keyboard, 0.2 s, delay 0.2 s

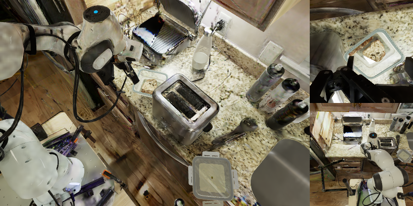R -102 643 483, 14 98 14, -55 -4 84, 79. Camera 872, 0 88 48, 100 0 0

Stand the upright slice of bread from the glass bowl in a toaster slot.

> d9 f14 w4 i1 e8 x1
